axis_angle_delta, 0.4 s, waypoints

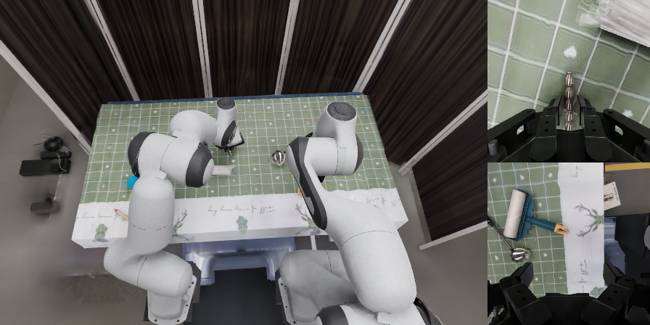R 336 -253 318, 3 -2 -100, -100 0 -3, 85. L 579 56 20, 0 0 -100, -39 92 0, 19. Camera -115 -8 1215, 46 -1 -89, 2 -100 1

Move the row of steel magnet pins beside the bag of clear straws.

left position: 0.0 0.0 2.1; rotation: 0.52 -0.64 -0.57 0.1; gripper: 3.0
